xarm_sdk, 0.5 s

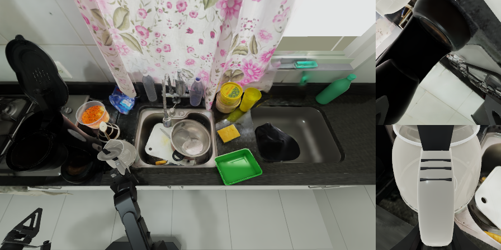R 723 -50 85, 75 40 -53, 47 -88 0, 26. L 548 224 170, 94 -1 -34, -23 73 -64, 99. Base. Camera 597 -361 832, 45 0 -89, 0 -100 0
right.set_servo_cartesian([722.5, -50.0, 85.0, -180.0, -57.8, 28.1])
right.set_gripper_position(218)
left.set_servo_cartesian([547.8, 224.1, 169.9, -117.8, 43.3, -110.2])
left.set_gripper_position(846)
base.move(0.0, 0.0, 0.0)

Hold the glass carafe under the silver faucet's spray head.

right.set_servo_cartesian([654.8, -67.1, 93.9, -179.6, -58.1, 32.5])
right.set_gripper_position(0)
left.set_servo_cartesian([539.2, 215.7, 200.9, -111.7, 24.7, -100.7])
